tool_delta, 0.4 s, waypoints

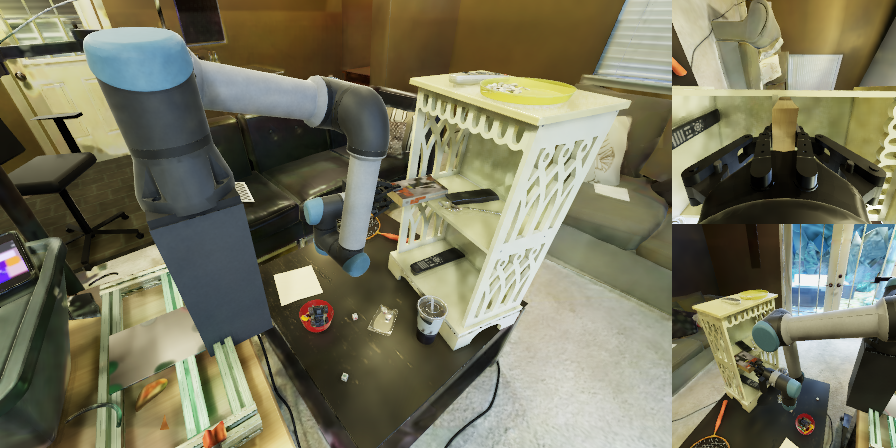R 181 491 848, 93 2 37, 1 -100 1, 28. Camera 907, -2 58 81, 100 3 0

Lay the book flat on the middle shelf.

R501503549498500500472
